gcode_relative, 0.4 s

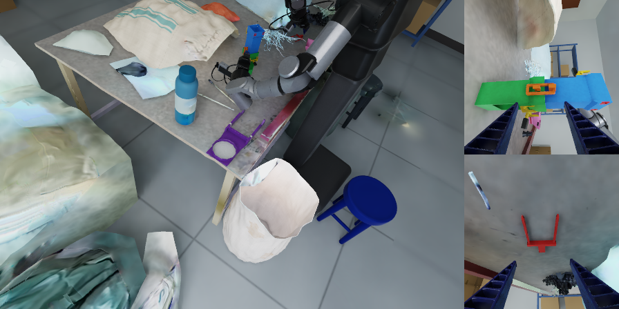R 417 -378 63, -7 -50 -87, 99 -12 -1, 79. L 365 240 134, 63 -78 -5, -2 -7 100, 68. Camera -246 1158 868, 29 -51 -81, -72 -67 17

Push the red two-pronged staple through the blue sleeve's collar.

T1 G91 G1 X-4.7 Y-21.2 Z-35.8 A-0.2 B-0.4 C-0.1 S80.2
T2 G91 G1 X0.0 Y0.0 Z0.0 A0.0 B0.0 C0.0 S68.7
